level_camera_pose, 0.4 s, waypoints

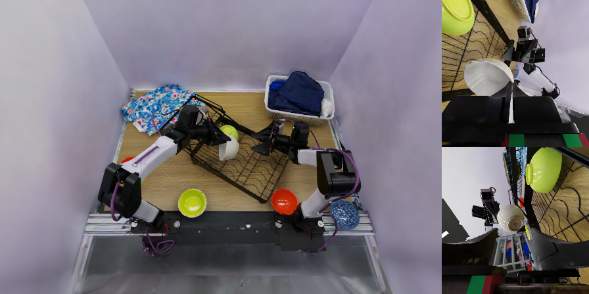R 152 796 482, -93 13 34, 9 99 -14, 82. L 31 735 459, 84 44 33, 42 -90 14, 5. Camera 949, 1 87 49, 100 -1 0
R538699370407513534509599486082 L508684365584544533542410514005

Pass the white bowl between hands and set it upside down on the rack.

R538688368405501532500600497084 L512676368592519535517402508000
